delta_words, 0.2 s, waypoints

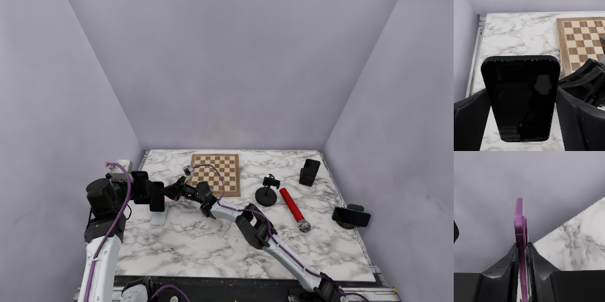R -295 738 477, -93 -26 26, 6 59 80, 11. L -343 600 425, 2 24 97, 100 0 -2, 71. Camera 884, 0 71 70, 100 1 0

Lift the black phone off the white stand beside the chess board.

R right 7 up 29 away 9 tipnear 1 ccw 1 tipleft 1 close 11 L close 16
